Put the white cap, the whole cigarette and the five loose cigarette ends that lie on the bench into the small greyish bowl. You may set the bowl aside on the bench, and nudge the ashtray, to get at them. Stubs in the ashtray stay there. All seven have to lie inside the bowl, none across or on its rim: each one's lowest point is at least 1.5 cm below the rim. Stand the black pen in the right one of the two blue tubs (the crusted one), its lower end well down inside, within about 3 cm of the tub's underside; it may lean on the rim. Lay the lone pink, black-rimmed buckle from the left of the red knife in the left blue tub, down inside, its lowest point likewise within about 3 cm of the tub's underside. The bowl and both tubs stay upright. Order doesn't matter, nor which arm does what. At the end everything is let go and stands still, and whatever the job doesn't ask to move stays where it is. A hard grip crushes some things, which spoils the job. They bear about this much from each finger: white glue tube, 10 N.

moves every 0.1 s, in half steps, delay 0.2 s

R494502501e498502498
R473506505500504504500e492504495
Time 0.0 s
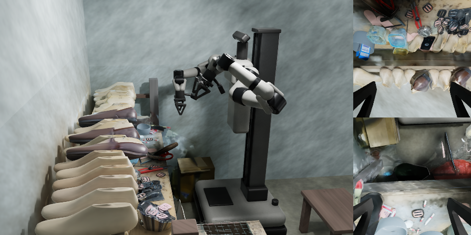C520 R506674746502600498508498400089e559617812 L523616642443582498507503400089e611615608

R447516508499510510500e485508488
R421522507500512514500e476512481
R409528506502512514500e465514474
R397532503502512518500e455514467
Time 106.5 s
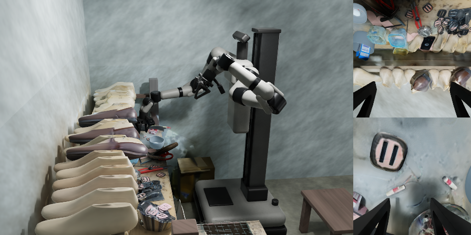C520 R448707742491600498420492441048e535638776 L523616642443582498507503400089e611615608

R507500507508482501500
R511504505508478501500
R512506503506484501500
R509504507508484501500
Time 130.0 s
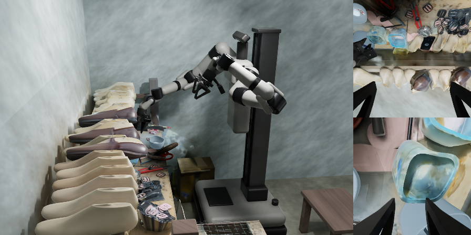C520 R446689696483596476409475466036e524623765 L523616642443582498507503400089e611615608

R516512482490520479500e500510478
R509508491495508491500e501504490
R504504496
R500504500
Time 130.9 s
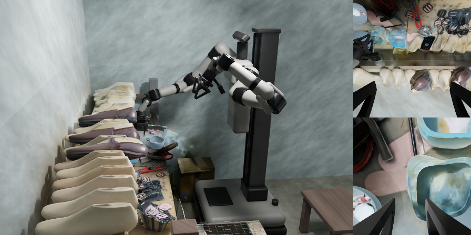C520 R450692693497595469401493488036e524626759 L523616642443582498507503400089e611615608

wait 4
R503512494
R505522491
R508526485
R503518488
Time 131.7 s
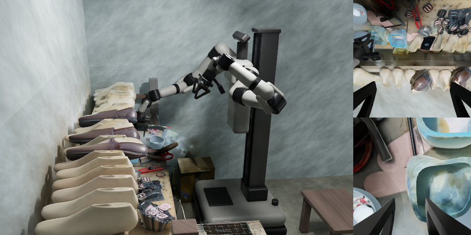C520 R450694692497595469401494490036e524626758 L523616642443582498507503400089e611615608

R499516490
R497522492
R499520492
R497514494
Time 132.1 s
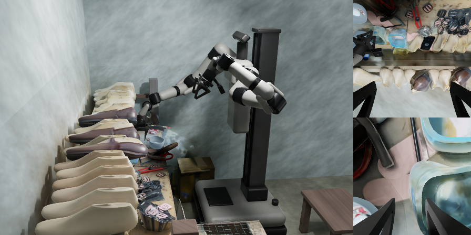C520 R451698690498595469401494490036e524628755 L523616642443582498507503400089e611615608

R492510495
R494508495
R498508496
R496502500500498502464
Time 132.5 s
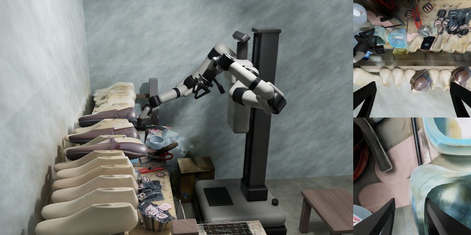C520 R451702689498595469401495489036e524629753 L523616642443582498507503400089e611615608

R496498502500498502464
R494496501502500502479
R496498502
R496496502
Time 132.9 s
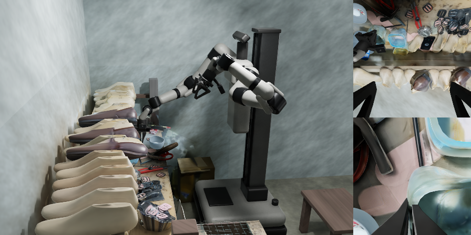C520 R452703688498595469401495489003e524629752 L523616642443582498507503400089e611615608

R496496502
R498486502
R500478502
R508454501498498496498
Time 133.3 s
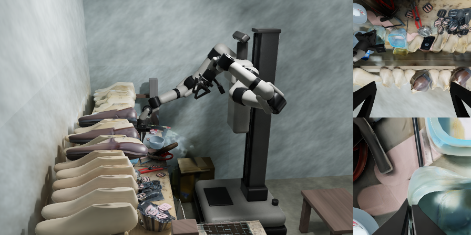C520 R451703689498595469401495489003e524629752 L523616642443582498507503400089e611615608

R517442508501498490498
R535434526501498488498
R554434542501498488498
R562442559504500486498
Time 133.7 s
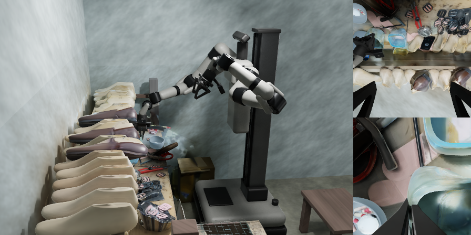C520 R453694689501595469401497490003e524627757 L523616642443582498507503400089e611615608

R561448569504502484498
R535468544503500490498
R512490517
R508502501
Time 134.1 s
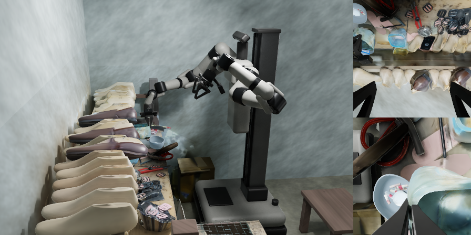C520 R464682699508595470401505490003e526623771 L523616642443582498507503400089e611615608

R508500497
R506500497
R504500498
R504498498
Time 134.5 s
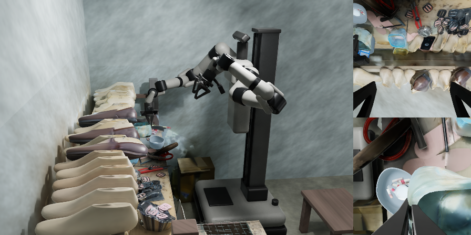C520 R464682701509595471401506490003e526622773 L523616642443582498507503400089e611615608

hold
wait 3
R499502512500496500498
R497502524500492500498
R496500522500492500498
